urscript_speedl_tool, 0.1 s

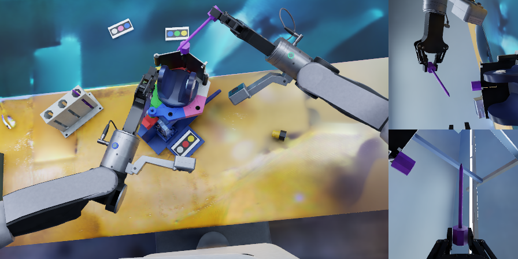R 15 542 384, -83 -33 45, -2 -79 -61, 23. L -123 599 275, 33 0 94, -14 99 5, 17. Camera 854, -6 97 25, 100 6 0

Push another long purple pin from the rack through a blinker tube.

speedl(in_tool([-0.010, 0.043, -0.008, 0.18, 0.36, -0.56]), a=5) # right
rq_move(255) # right
speedl(in_tool([-0.081, 0.070, -0.040, -0.44, 0.15, 0.54]), a=5) # left
rq_move(189) # left
